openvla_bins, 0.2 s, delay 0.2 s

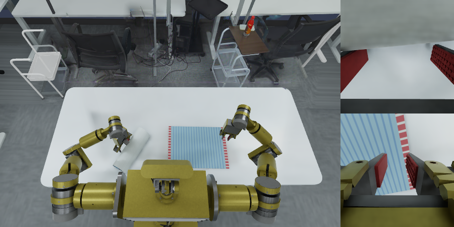R 352 154 1285, -2 50 87, 97 22 -11, 29. L -310 221 1368, -4 53 85, -54 70 -47, 83. Camera 1320, 2 -49 -87

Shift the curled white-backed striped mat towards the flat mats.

128 128 128 128 128 128 97 138 130 127 128 136 139 255
